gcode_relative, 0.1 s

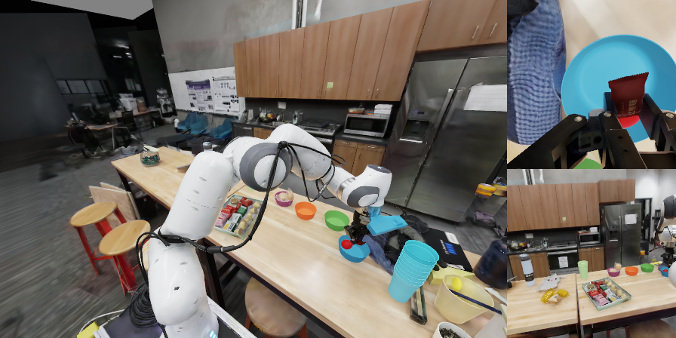R 531 -403 84, 0 1 -100, -72 69 1, 27. Camera -127 -335 701, 75 49 -44, 52 -85 -5

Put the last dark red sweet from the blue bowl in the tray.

G91 G1 X0.3 Y-0.2 Z0.4 A0.0 B0.0 C0.0 S0.1
